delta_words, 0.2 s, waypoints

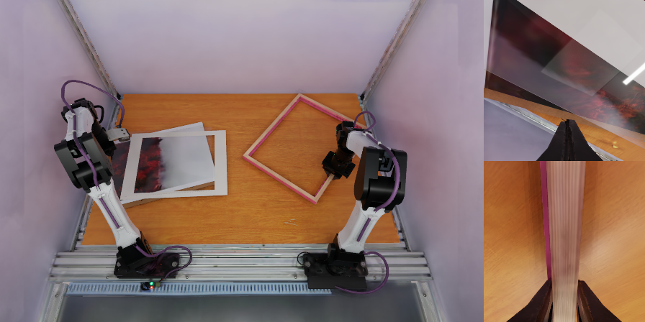R 351 935 485, 1 100 -4, 80 -3 -61, 15. L -504 910 567, 0 100 -1, 59 0 -81, 0. Camera 967, 1 86 51, 100 -1 0

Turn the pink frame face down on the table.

R right 31 down 2 away 36 tipaway 1 ccw 18 tipleft 1 close 15 L right 0 tipaway 0
